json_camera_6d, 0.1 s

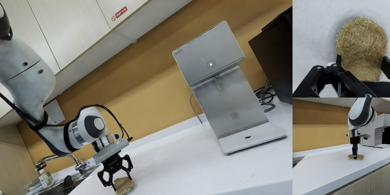R -94 360 597, 45 89 -4, -82 39 -42, 66. Camera 271, -45 -89 3
{"arm": {"position": [-0.094, 0.360, 0.597], "rotation": [0.362, -0.227, -0.904, -0.817, 0.389, -0.425], "gripper": 0.066}}

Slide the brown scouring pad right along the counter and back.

{"arm": {"position": [-0.110, 0.372, 0.608], "rotation": [0.361, -0.214, -0.908, -0.820, 0.391, -0.418], "gripper": 0.026}}
